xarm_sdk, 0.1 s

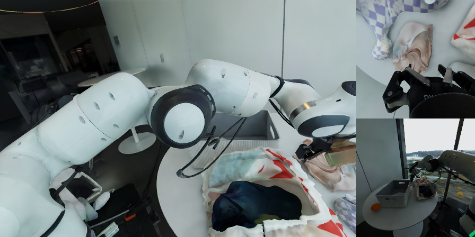R 820 -113 56, 25 30 -92, -86 51 -7, 88. Camera 188 -392 556, 36 85 -40, 87 -46 -20
arm.set_servo_cartesian([820.0, -113.3, 56.1, -176.0, 22.7, -119.4])
arm.set_gripper_position(850)

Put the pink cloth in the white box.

arm.set_servo_cartesian([825.6, -106.1, 29.5, -176.8, 23.9, -118.7])
